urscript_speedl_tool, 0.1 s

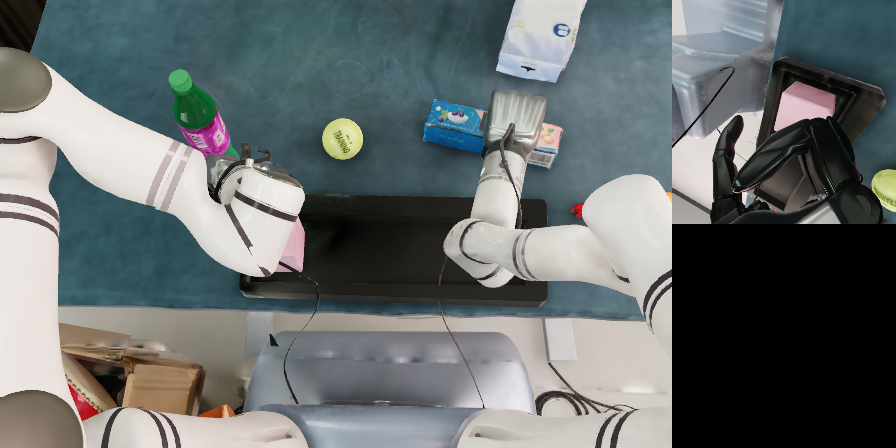R 184 803 544, -30 87 40, 30 -31 90, 50, tips -18 89 125, -32 131 143, -31 76 88, -43 83 71, -60 84 59. L -184 710 343, 19 93 -31, -18 35 92, 87, tips 30 74 134, 47 150 141, 41 79 87, 54 83 72, 65 80 56. Camera 835, -8 90 44, 100 9 0

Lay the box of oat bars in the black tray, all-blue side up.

speedl(in_tool([-0.005, -0.001, -0.001, -0.02, 0.02, 0.07]), a=5) # right
rq_move(249) # right
set_thumb([0.000, 0.000, 0.000]) # right
set_index([0.000, 0.000, 0.000]) # right
set_middle([0.000, 0.000, 0.000]) # right
set_ring([0.000, 0.000, 0.000]) # right
set_little([0.000, 0.000, 0.000]) # right
speedl(in_tool([0.038, 0.019, -0.033, -0.05, -0.67, -0.24]), a=5) # left
rq_move(26) # left
set_thumb([0.000, 0.000, 0.000]) # left
set_index([0.000, 0.000, 0.000]) # left
set_middle([0.000, 0.000, 0.000]) # left
set_ring([0.000, 0.000, 0.000]) # left
set_little([0.000, 0.000, 0.000]) # left
